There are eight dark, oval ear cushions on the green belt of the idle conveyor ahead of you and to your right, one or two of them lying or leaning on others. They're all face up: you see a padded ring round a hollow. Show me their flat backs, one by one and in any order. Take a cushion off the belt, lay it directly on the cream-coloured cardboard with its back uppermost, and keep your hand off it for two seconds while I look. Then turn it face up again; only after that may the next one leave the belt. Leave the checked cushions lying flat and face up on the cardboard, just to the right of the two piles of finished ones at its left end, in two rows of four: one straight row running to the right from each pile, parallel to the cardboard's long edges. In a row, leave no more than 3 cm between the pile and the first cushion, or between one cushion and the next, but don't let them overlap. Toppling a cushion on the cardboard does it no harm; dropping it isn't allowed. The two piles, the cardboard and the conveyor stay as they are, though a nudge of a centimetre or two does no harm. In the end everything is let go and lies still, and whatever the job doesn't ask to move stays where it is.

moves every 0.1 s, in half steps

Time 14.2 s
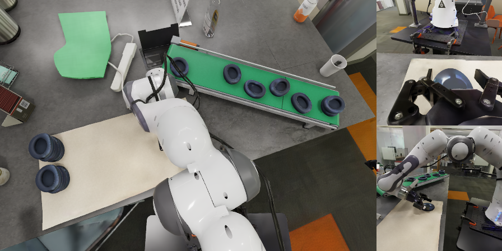C570 R512695282533539414406501465088e518602251

R488486520
R481478541
R474470564513502504500
R473470574521504509500
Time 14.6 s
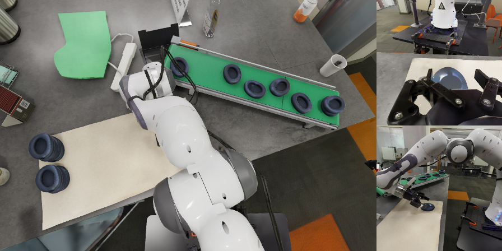C570 R509691287533542415407500464088e518604252

R480478561521504507500
R485476554528504510500
R486476548536504513500
R486472548543504517500
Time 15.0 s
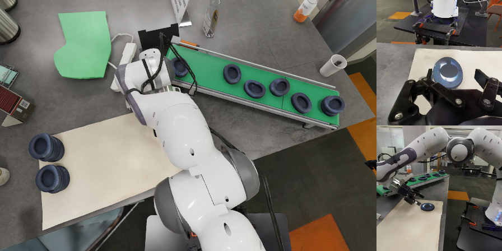C570 R506688297530555422407500464088e518601251

R487464542547504518500
R490462528543504517500
R494468513536504513500
R499480496523504509500
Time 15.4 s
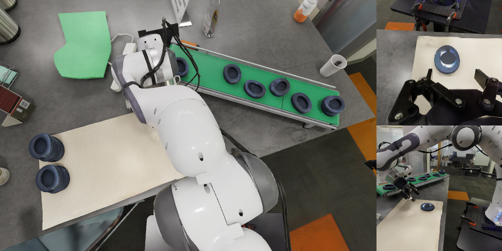C570 R503683305525571435407500464088e520589247

R504492485513504504500
R508502481506504503500
R508508485506504501500
R506508487506504501500
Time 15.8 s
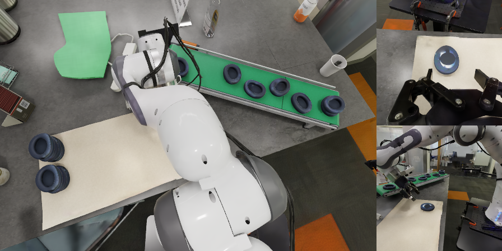C570 R503682304524573436406500465088e520584245

R505504489506504501500
R504500487
R506502485
R506506485
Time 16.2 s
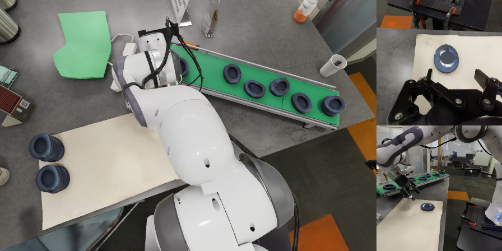C570 R503681304523576438406500466088e520581243

R504510487
R503510494
R500506498
hold
